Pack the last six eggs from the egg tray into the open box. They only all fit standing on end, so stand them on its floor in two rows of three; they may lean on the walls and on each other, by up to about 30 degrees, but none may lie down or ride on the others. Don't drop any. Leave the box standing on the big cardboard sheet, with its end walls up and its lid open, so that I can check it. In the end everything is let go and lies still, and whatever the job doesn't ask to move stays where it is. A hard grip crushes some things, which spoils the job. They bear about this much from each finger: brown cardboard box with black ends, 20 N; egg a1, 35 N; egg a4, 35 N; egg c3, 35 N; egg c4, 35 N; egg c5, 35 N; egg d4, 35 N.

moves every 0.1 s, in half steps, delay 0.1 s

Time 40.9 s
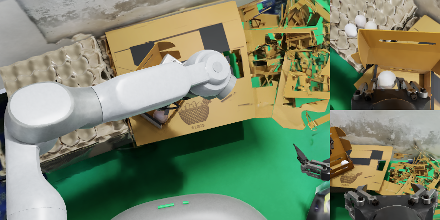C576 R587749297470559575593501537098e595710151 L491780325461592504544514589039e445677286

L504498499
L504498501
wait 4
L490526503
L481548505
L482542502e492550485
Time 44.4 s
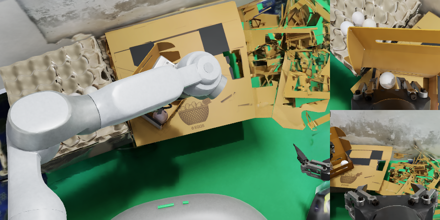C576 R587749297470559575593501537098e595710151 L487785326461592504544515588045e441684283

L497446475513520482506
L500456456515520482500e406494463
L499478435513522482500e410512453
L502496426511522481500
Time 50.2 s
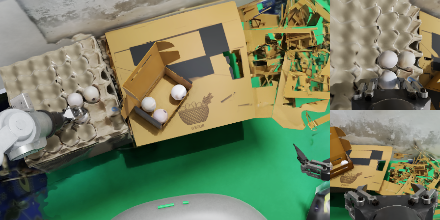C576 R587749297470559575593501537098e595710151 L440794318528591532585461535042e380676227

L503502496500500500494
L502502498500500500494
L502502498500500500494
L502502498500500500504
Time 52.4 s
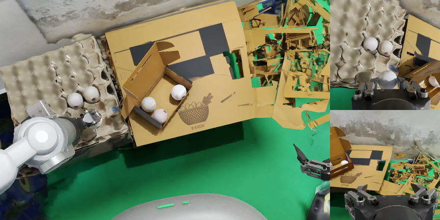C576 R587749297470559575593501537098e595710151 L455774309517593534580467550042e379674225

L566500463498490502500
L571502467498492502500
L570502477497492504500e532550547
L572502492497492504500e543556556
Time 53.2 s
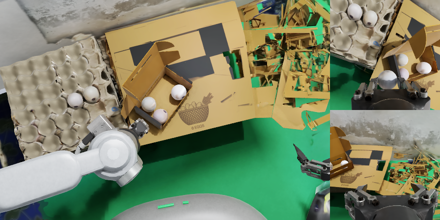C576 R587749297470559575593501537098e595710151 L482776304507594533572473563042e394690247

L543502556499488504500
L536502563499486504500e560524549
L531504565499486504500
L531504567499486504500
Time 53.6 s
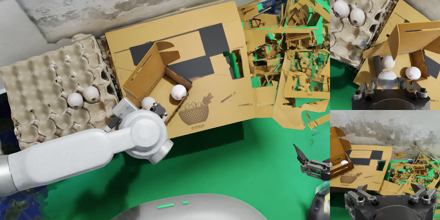C576 R587749297470559575593501537098e595710151 L492778315501595532568475569042e407695259

L525504566499486506500
L521500566499488504500
L514500556500490502500
L508500545500490502500
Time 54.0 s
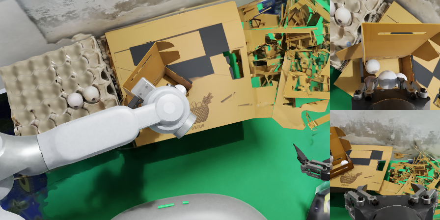C576 R587749297470559575593501537098e595710151 L498779327496595532562478575042e418697267

L504498527
L505496523500496502500e516484518
L505496525e517482521
L504496527502496502500
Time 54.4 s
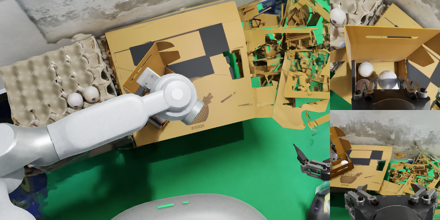C576 R587749297470559575593501537098e595710151 L499779332494595530560479578042e423696271

L501500520
L504498517
L502496514500498502500
L502496514
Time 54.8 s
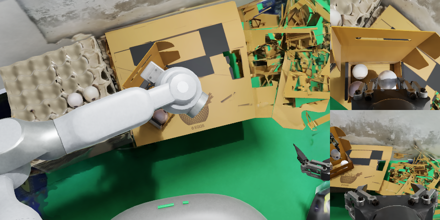C576 R587749297470559575593501537098e595710151 L500780335492595531558480579042e426695273

L502496514500496500500e510484514
L500498514e508482513
L500496514
L499496506
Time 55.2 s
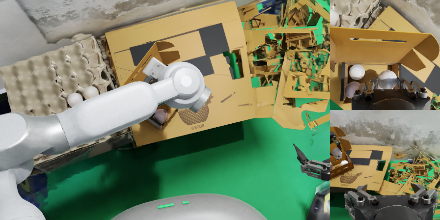C576 R587749297470559575593501537098e595710151 L501780337491595530557480580042e428693275

L499496504
L499496504
L500496502
L500496502
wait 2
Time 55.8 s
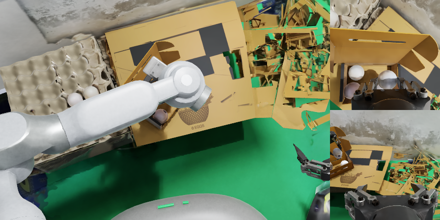C576 R587749297470559575593501537098e595710151 L501780338491595530557480580042e428693275

hold
L493526509
L490546517502500498500
L486542510
L491536505
L495534509
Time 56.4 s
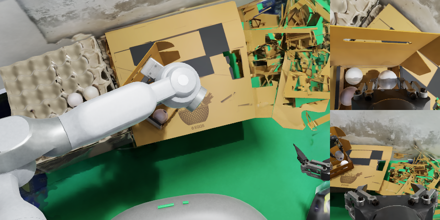C576 R587749297470559575593501537098e595710151 L500786340492595531557478579042e428696273

L495536505500500500500
L497528504e504524486
L498518502e502520488
L502514500
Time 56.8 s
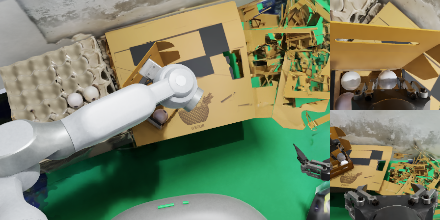C576 R587749297470559575593501537098e595710151 L499792342492594532557478579042e430699272

L502514502
L502514502
L500514500
L500514502
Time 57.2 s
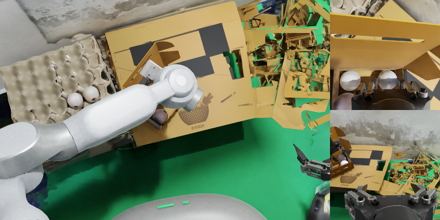C576 R587749297470559575593501537098e595710151 L499794342492594532557478579042e431701271

L500514502
L500508500502500498514
L500506500
L500504498
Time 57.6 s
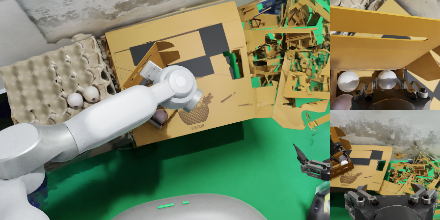C576 R587749297470559575593501537098e595710151 L499796343493594533557477579052e431702271

L500502498500500500493
L500502500500500500491
L500502500500500500494
hold
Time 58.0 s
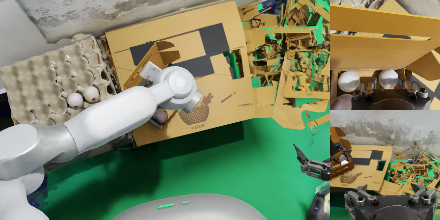C576 R587749297470559575593501537098e595710151 L499796343493594533557477579046e431702271

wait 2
L500490498
L500478498
L505448497
L510424497
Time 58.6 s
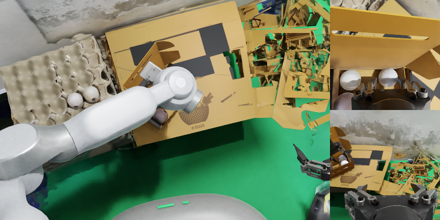C576 R587749297470559575593501537098e595710151 L499794342492594532557478579046e430701271

L523422493498516500506
L530432484494530501506
L519448466494534501505
L513460451494534501500
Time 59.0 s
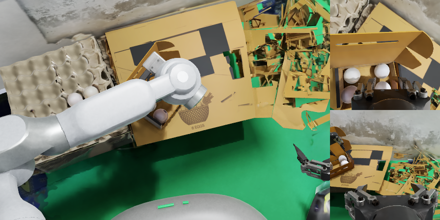C576 R587749297470559575593501537098e595710151 L504778338497595530569480569051e426694273

L498476439492534501500
L493484434492534501500
L483490435492534501500
L485492433492534501500
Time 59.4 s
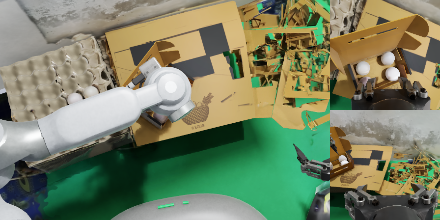C576 R587749297470559575593501537098e595710151 L502776325503597523585485551052e417690270

L481496435494534501500
L481498435494536501500
L479500434492534501500
L479498434492534501500
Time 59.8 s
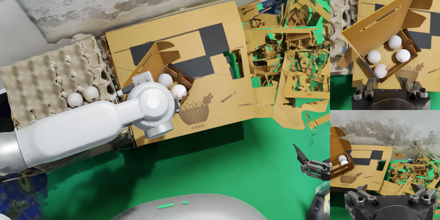C576 R587749297470559575593501537098e595710151 L498775314507598517594488532052e410687266

L476500436494534501500
L475502436494534501500
L472502438492534503500
L470500439492534503500
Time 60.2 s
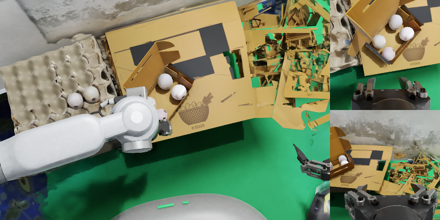C576 R587749297470559575593501537098e595710151 L492776301509599510599490508052e402684260

L463500446494534501500
L454504449494532501500
L446504470492532501500
L441502488492534501500
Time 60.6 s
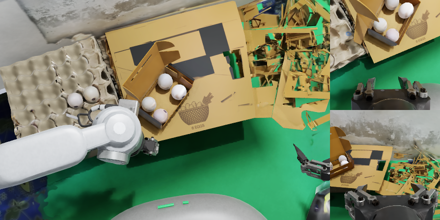C576 R587749297470559575593501537098e595710151 L484777290510600501598491484052e396678256

L438500522494532503500e496392528
L444502541494530503500e545296585
L437500562495532507500
L431502563493534509500e631310589
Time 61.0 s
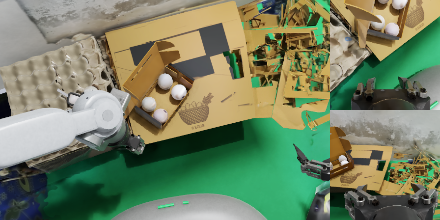C576 R587749297470559575593501537098e595710151 L477777293511599493591487461052e399656262

L432500569495532509500e638362569
L440500572497530508500
L448502570495530505500
L454500568493530505500e588484534
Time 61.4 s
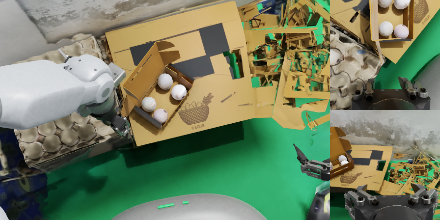C576 R587749297470559575593501537098e595710151 L467778305506599485578486439052e423631276

L456498573495532505500e579498531
L458500573497532504500
L458504569495530503500
L462506568494530503500
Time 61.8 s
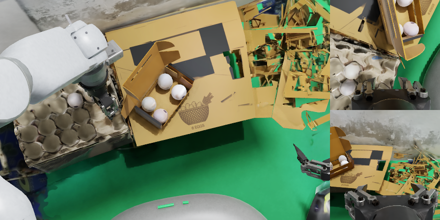C576 R587749297470559575593501537098e595710151 L459778319499598478559483421052e438632283

L467504566495528503500
L470504556497524504500
L476504545498520502500
L484502528500510500500
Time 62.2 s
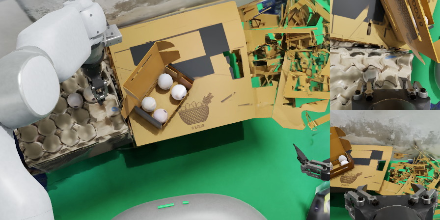C576 R587749297470559575593501537098e595710151 L454779328494597475545481413052e445639286

L487502522500508502500
L487502520498510502500
L489504521498510502500e492528503
L489500519500508502500e484524502
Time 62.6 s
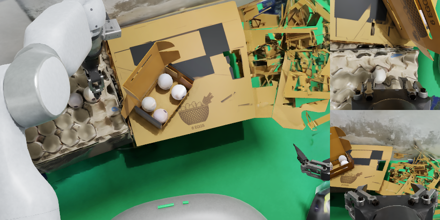C576 R587749297470559575593501537098e595710151 L451780332491596475538480410052e447643288

L498500516500504498500
L496500514498504498500
L494502513498506500500
L494502513500506502500
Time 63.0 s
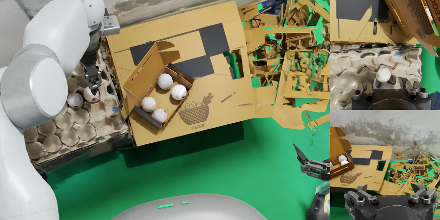C576 R587749297470559575593501537098e595710151 L450780335490596474534478408052e446647288

L494500511500506500500e492514501
L495500507e488510498
hold
hold
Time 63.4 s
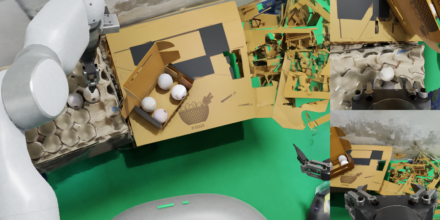C576 R587749297470559575593501537098e595710151 L449781336489596474531478407052e445650288

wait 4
L495520493500492502500
L490536486500486502500
L488536484500488502500
L491528491
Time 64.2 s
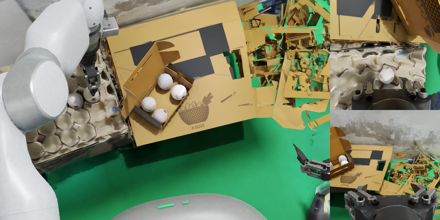C576 R587749297470559575593501537098e595710151 L448785334490596473536478409052e445653288

L497526494e482520498
L497524494e480520495
L499520494
L498514498
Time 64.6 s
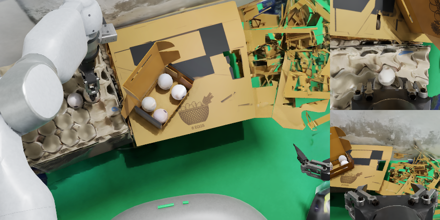C576 R587749297470559575593501537098e595710151 L448790333490596473538478410052e442657288

L498508500
L496508499
L496510497
L497512495
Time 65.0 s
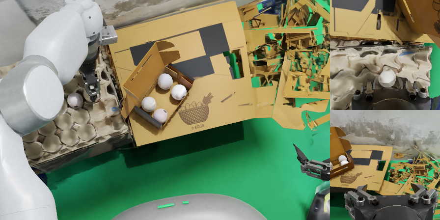C576 R587749297470559575593501537098e595710151 L447792332490596473538479410052e442658288

L497512495
L498508498500500500494
L498504500500500500494
L498502502502500500488
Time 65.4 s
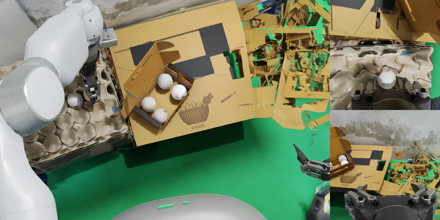C576 R587749297470559575593501537098e595710151 L447794332490596473538478410049e442659288

L498502502502500500488
L500500498500500500488
L500500500500500500489
L500500502500500500490
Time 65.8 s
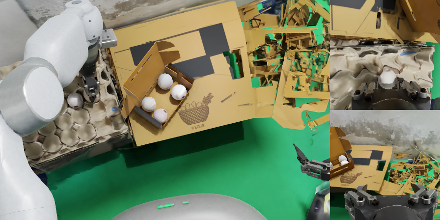C576 R587749297470559575593501537098e595710151 L447794332490596473537479410038e441659287

L500500500500500500494
L498500502500500500494
L500500500500500500494
L500484500500500500504
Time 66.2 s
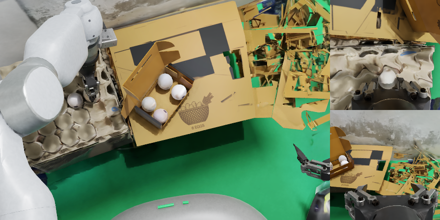C576 R587749297470559575593501537098e595710151 L447794332490596473538479410038e441659287

L500470500
L498450502
L498438498
L501432496502488500500
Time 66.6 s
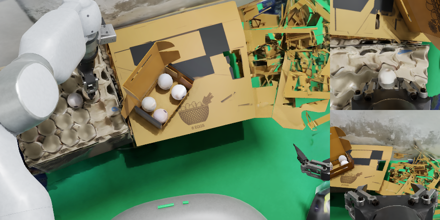C576 R587749297470559575593501537098e595710151 L447787332490596474537479410038e440653287

L501432494502476500500e464446483
L510450473504472503500e456448480
L525468453504472501500
L536488430500476500500
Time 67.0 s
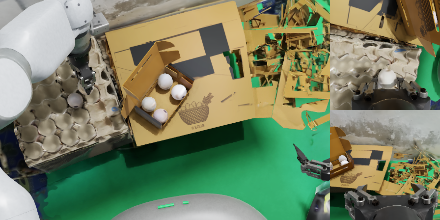C576 R587749297470559575593501537098e595710151 L448775330494597476554482417038e434641284

L522498428501476504500e539430493
L521506424501474504500
L520508426501474504500
L532508430499474504500e511468491
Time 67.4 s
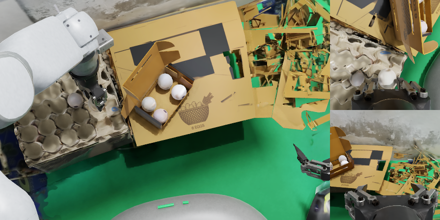C576 R587749297470559575593501537098e595710151 L455774318498598478569485430038e438629282

L537508434501474504500e515472494
L548506446502474502500
L553504451502474502500
L561504464504476503500
